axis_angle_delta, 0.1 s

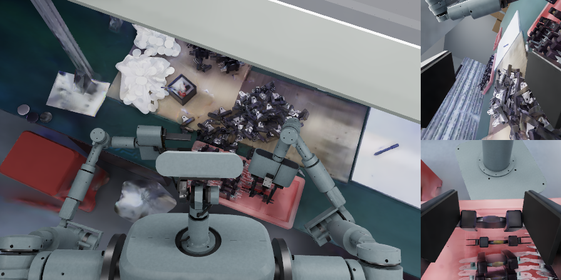R 252 -207 133, -60 23 -76, 36 93 0, 59. L 423 63 186, -1 -100 0, -42 0 -91, 66. Camera 44 -17 1339, 33 0 -94, 2 -100 1

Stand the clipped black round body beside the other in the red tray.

right position: 0.0 -0.1 -0.6; rotation: 0.81 -0.58 -0.02 0.4; gripper: 5.6
left position: 0.1 0.3 -0.1; rotation: 0.08 0.98 0.17 0.3; gripper: 6.6
